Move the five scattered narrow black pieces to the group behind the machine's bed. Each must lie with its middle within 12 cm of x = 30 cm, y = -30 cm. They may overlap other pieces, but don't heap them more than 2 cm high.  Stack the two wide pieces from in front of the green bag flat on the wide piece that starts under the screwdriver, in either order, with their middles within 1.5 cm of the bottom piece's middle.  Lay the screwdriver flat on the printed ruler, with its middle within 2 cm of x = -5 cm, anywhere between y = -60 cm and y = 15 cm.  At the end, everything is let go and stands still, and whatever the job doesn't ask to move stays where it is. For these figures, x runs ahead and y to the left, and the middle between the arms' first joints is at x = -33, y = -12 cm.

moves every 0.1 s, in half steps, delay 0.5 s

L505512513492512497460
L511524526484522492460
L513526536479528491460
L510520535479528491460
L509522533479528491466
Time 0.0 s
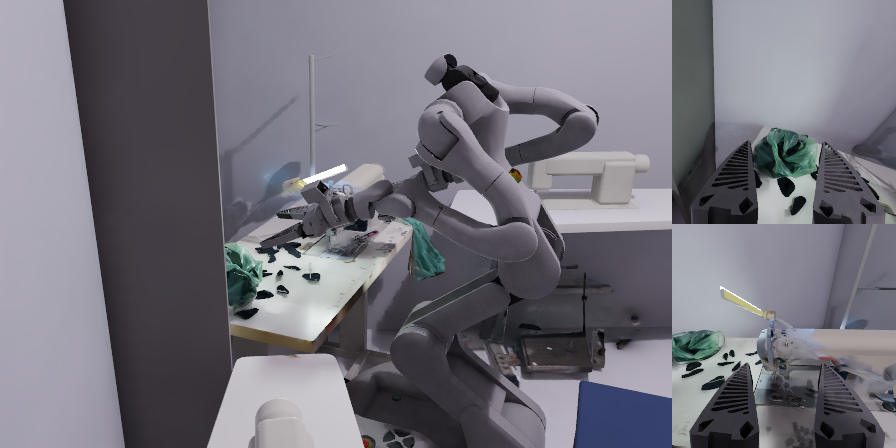C520 R535662755414537534536500593119e669591678 L457654651415537537526470592119e600632573

L507522532477528492490e387518467
L506524530477528492500e379506464
L503524523476528495500
L504524524478528494500
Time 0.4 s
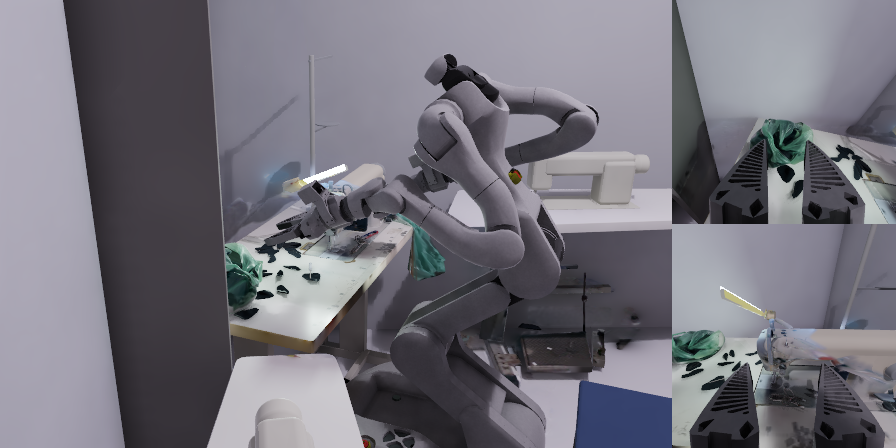C520 R535662755414537534536500593119e669591678 L460660656425548545540479589043e588636570

L502524525477526492500
L498524522475526493500e361434452
L494524518476526495500e366414454
L497524519478526494500
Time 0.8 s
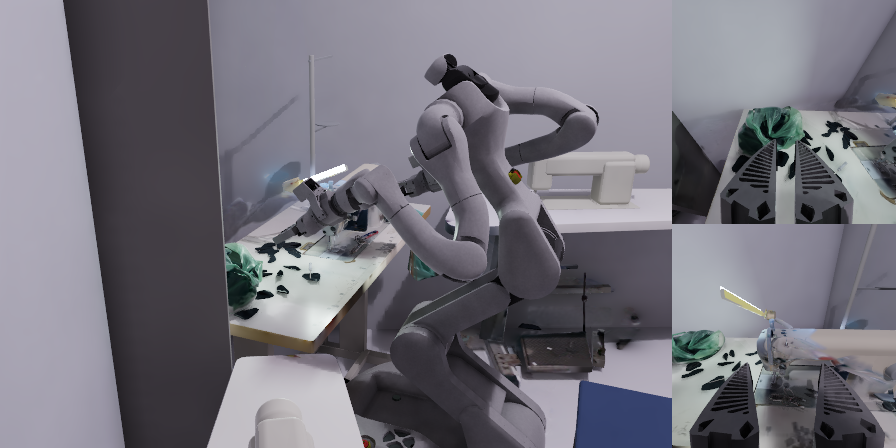C520 R535662755414537534536500593119e669591678 L463665663438560551556488582031e566639565

L500522520478526494500
L493518520476526495500e379392496
L491516519479526496500e380384509
L484512518479524496500
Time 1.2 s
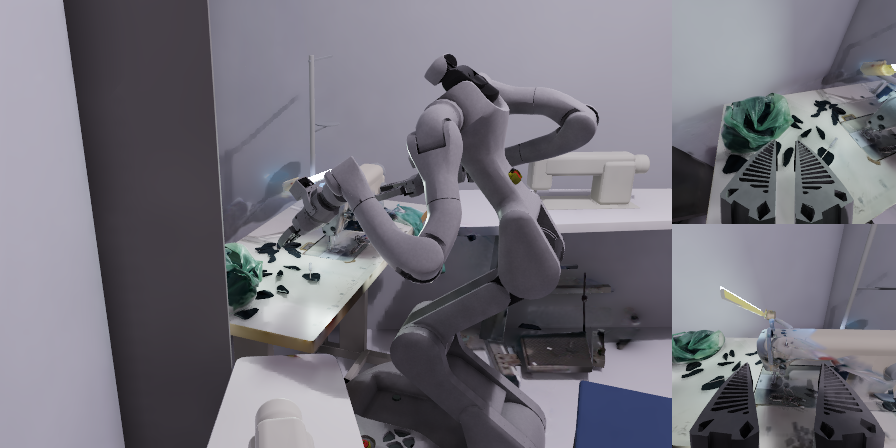C520 R535662755414537534536500593119e669591678 L467671670454571553571494570031e541631561

L487510521479524496500
L480504536481524501500
L490510554484524502500e407476580
L494506554488518503500e426474567
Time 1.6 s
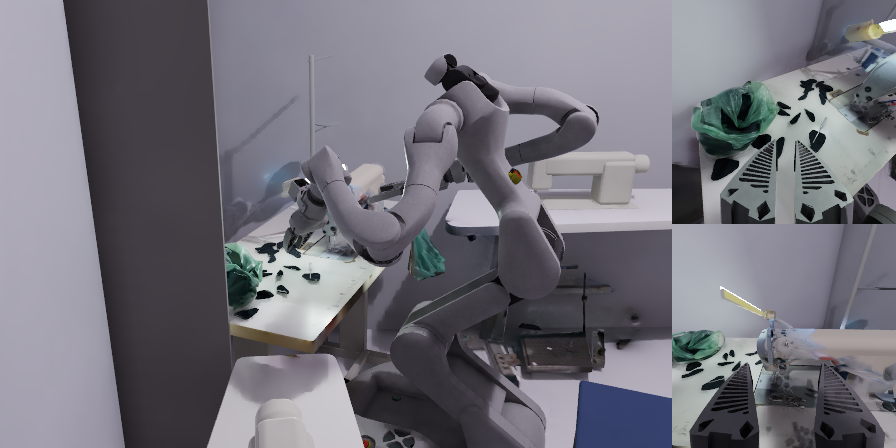C520 R535662755414537534536500593119e669591678 L471678675471582549584497555031e518616561

L488502555489518505500
L499516561486520502500
L505514554489518500500
L500508556489518500500e446452583
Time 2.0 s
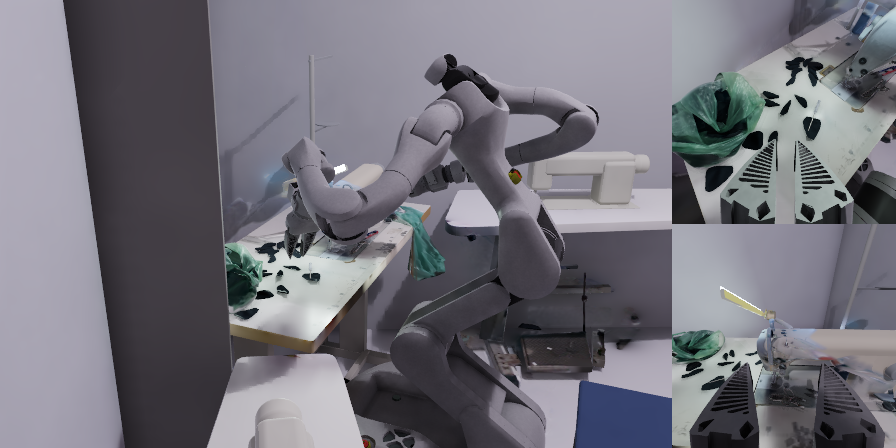C520 R535662755414537534536500593119e669591678 L474685680482589541591499541031e502607570

L509522559484522498500e445444603
L497506560490518502500
L498506564490520502500
L513524553487522499500e473448607
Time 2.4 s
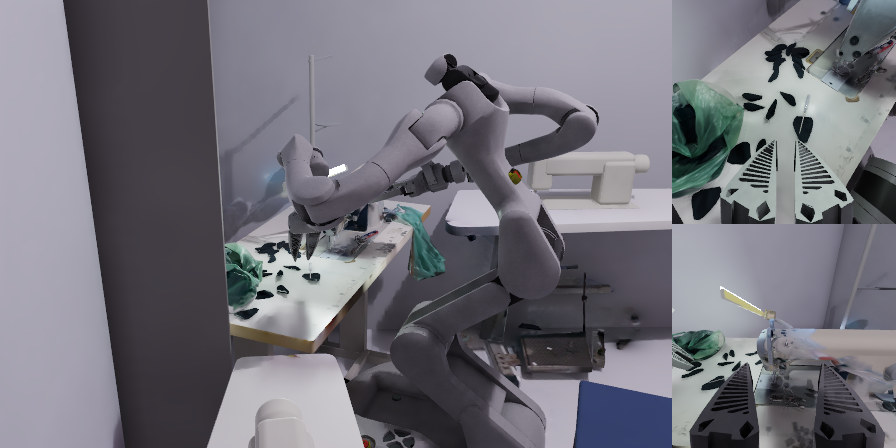C520 R535662755414537534536500593119e669591678 L476691690488594533596502528031e488604587

L507516553487518501500
L497500540494510502500
L503506529496510500500e496468554
L506512524493510499500e499464555
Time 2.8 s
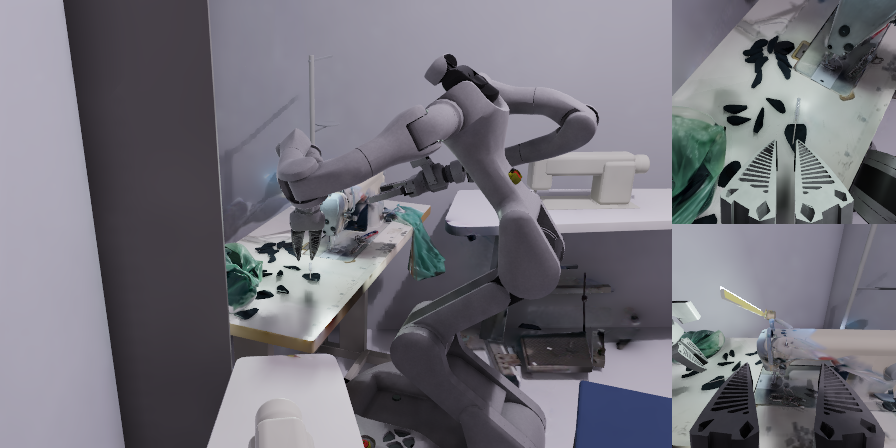C520 R535662755414537534536500593119e669591678 L480697700496597524599502512031e479595606

L500504530496508500500
L501504528496506500500
L504508516496506500500e505470543
L503506512496506500500e503460538
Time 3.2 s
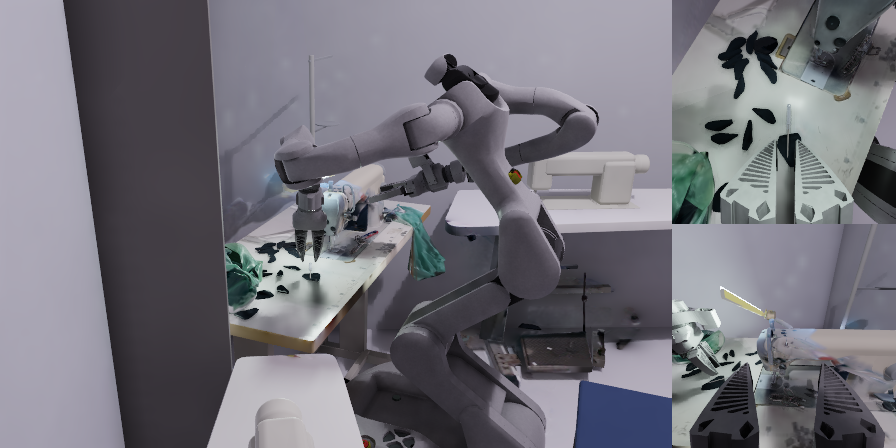C520 R535662755414537534536500593119e669591678 L482701706499599517600501501031e477589622

L493494520
L494498518499504503500
L500504511e507472532
L502506510497504499500e508464536
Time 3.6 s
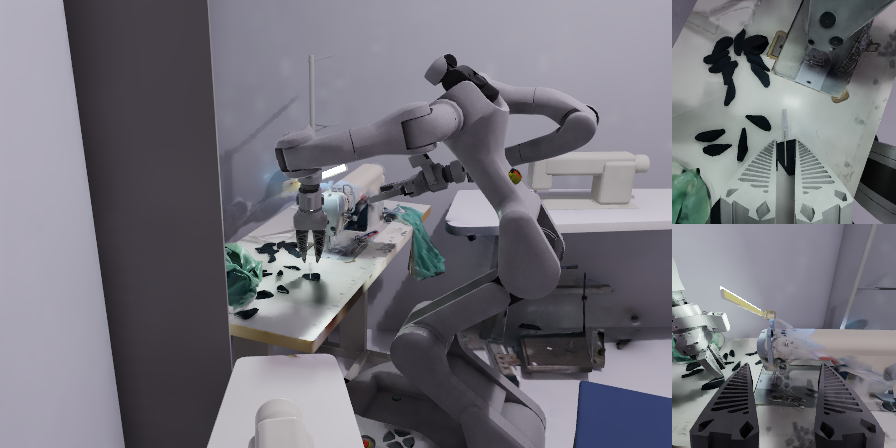C520 R535662755414537534536500593119e669591678 L484704710501599512600500496031e477585630

L497494519
L495494513
L497498503e504490509
Le503490507
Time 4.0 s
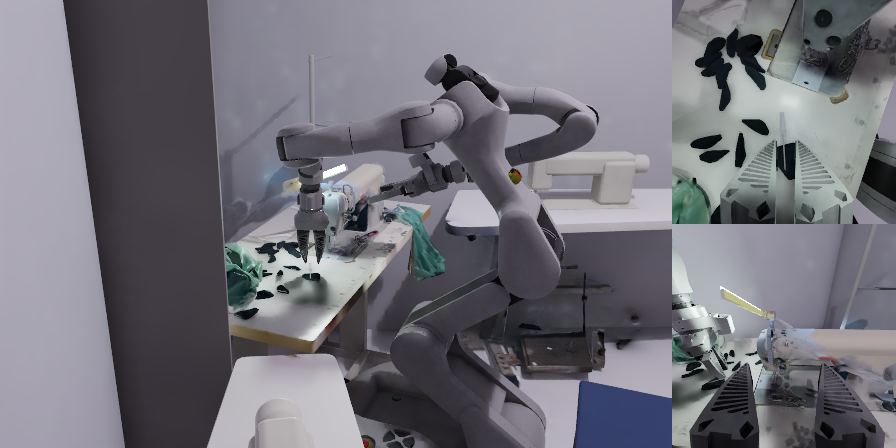C520 R535662755414537534536500593119e669591678 L484705712500599510600500493031e478580636

L500496504
L502498504
hold
hold
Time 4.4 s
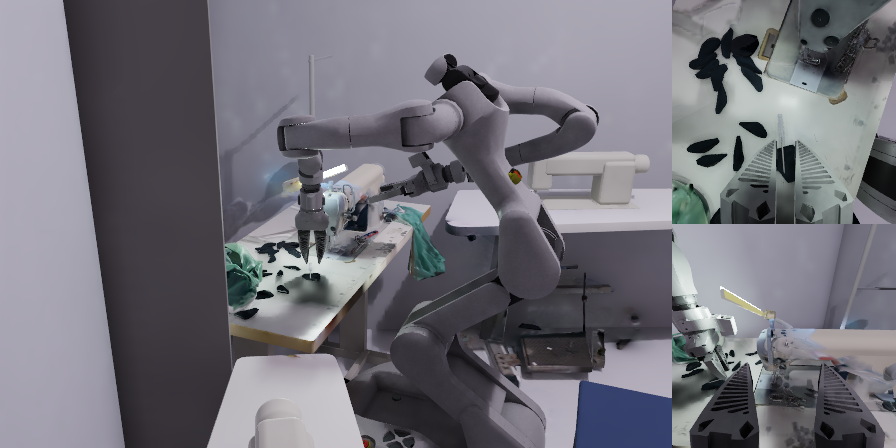C520 R535662755414537534536500593119e669591678 L484705713501599510600500492031e478577639

hold
hold
hold
hold
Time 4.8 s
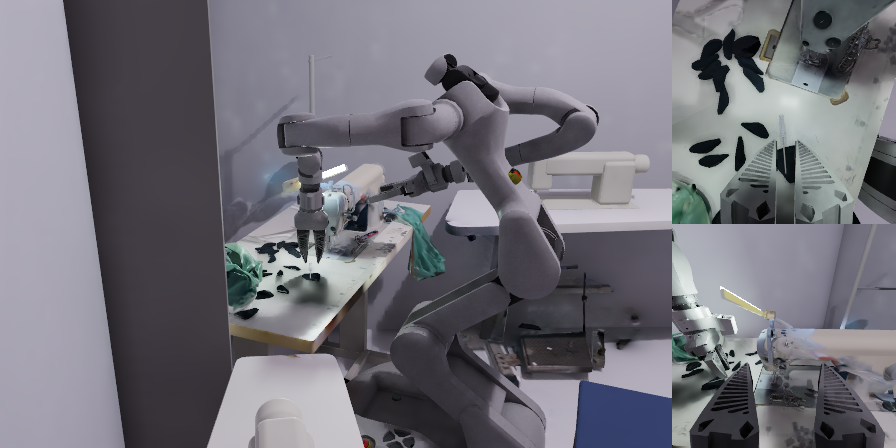C520 R535662755414537534536500593119e669591678 L484704714501599511600500492031e479576640

L499504503
L498508505498496501500
L496508506e507482523
L497506503e508472520
L490498513503498501500
L492502512
L496508506500496500500
L498508505e507484517
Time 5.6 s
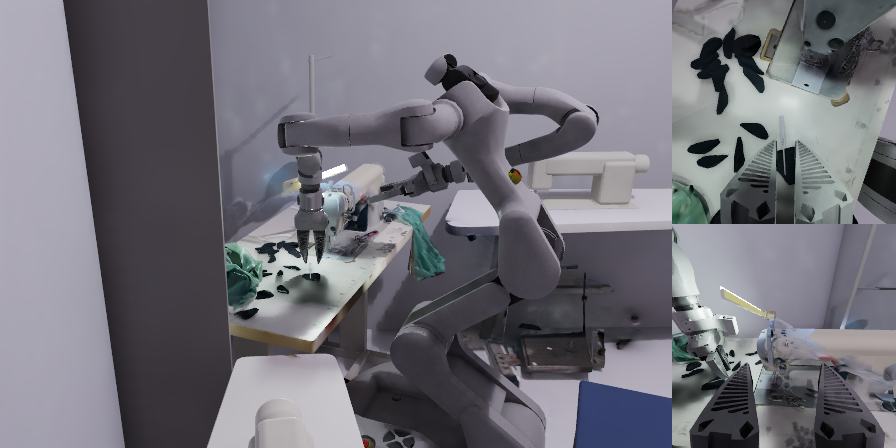C520 R535662755414537534536500593119e669591678 L484705714501600510600500494031e479575641

L498508505501496502500e508482520
L493500514
L489502511501498502500
L493504505
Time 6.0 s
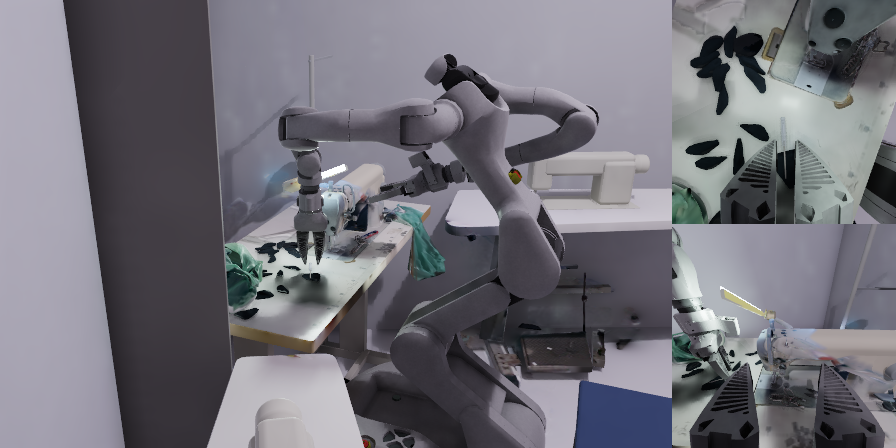C520 R535662755414537534536500593119e669591678 L483706716501599510600500496031e480572644

L495508504498498501500
L497510503498496501500
L497512503
L496508500e506492510
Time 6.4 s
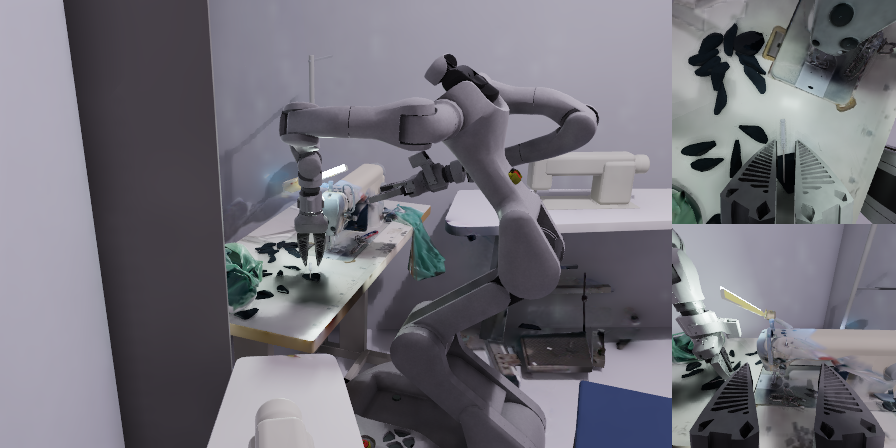C520 R535662755414537534536500593119e669591678 L483708717500599511600500498031e481571647

L497508499e506490508
L498504505
L499506503
L500508500
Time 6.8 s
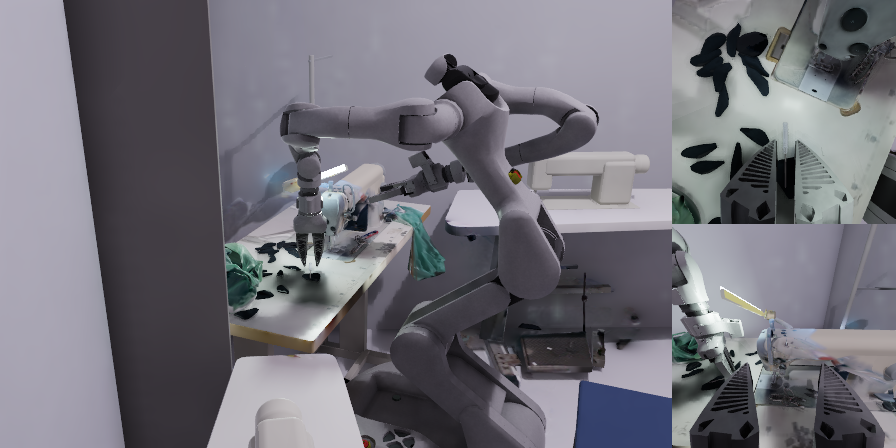C520 R535662755414537534536500593119e669591678 L482709718500599510600500501031e482572648

L500510500
L497508499
L497508499
L497506499
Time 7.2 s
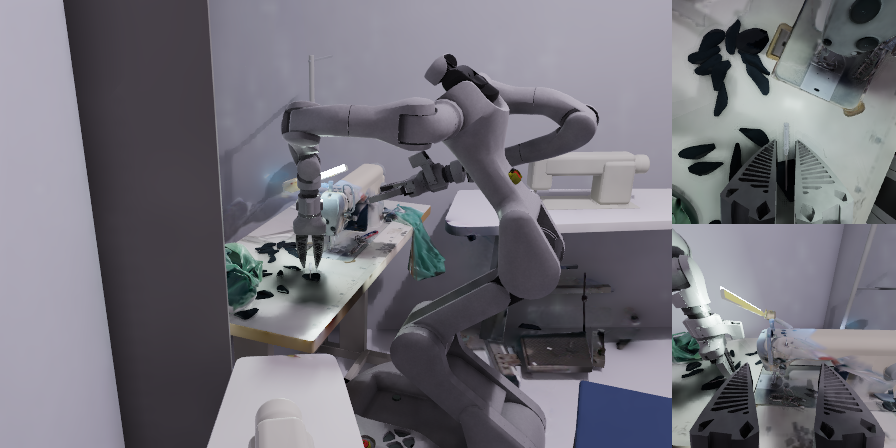C520 R535662755414537534536500593119e669591678 L482710718500600510600500501031e483571650

L497506499
L496506500
L496506500
L498506501
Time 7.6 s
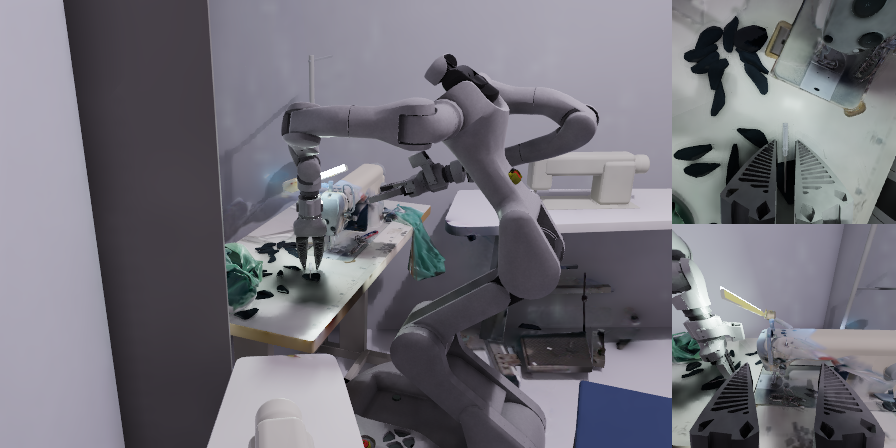C520 R535662755414537534536500593119e669591678 L482711718500600510600500501031e483572650

L497506499
L500500500
hold
L500500500
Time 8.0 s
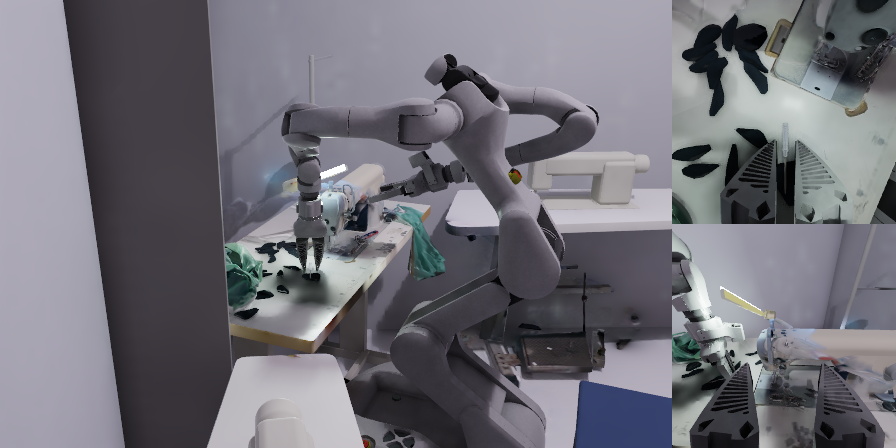C520 R535662755414537534536500593119e669591678 L482712718500600510600500501031e483573650

hold
L500498500500500500495
L500496500500500500495
L499498498500500500494
L499498498500500500494
L499498498500500500494
L500498500500500500494
L500498500500500500494
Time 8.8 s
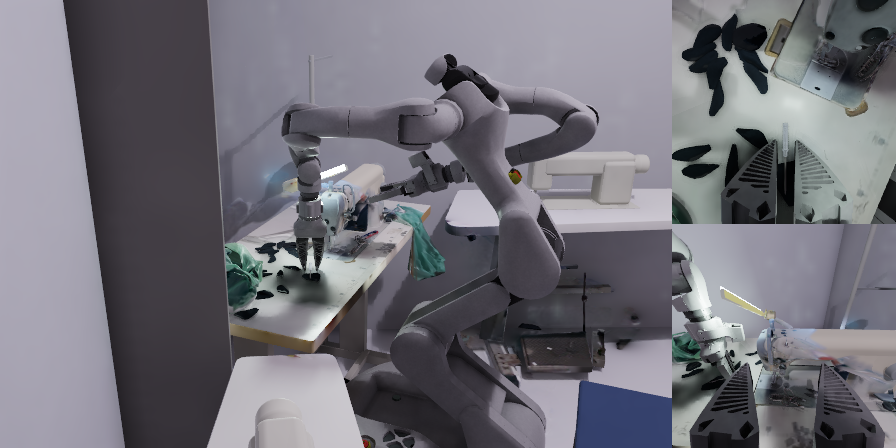C520 R535662755414537534536500593119e669591678 L482712718500600510600500501026e483573650

L500500500500500500494
L499500498500500500495
L499500498500500500495
L500500500500500500495
